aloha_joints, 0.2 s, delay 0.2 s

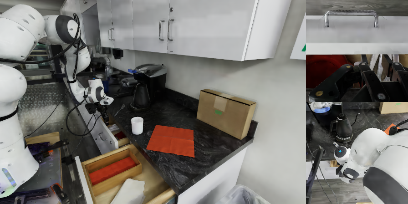R joints 46 48 -3 -115 -18 169 60, 428 413 -52, 14 1 -99, -4 100 1, 30. Camera 194 -592 511, 50 78 -37, 85 -53 2
[0.805, 0.831, -0.050, -2.000, -0.312, 2.944, 1.043, 0.34]

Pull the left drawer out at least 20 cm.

[0.945, 0.773, -0.111, -2.147, -0.315, 3.019, 1.143, 0.34]
